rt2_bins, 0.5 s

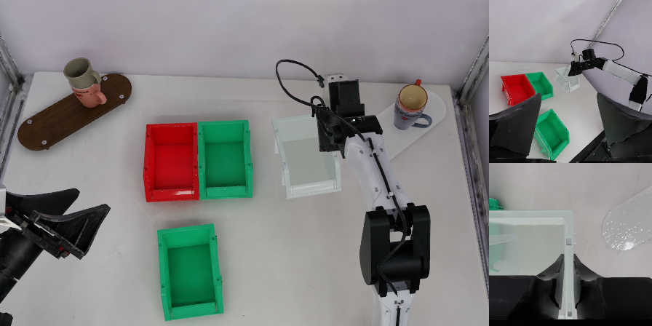R 523 -215 123, 60 13 -79, 20 -98 -1, 10. L 204 203 413, 85 -51 14, -51 -72 47, 83. Camera -179 -64 1196, 51 2 -86, 5 -100 0

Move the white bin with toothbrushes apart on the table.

0 95 116 97 130 127 150 255 128 128 128 128 128 128 0
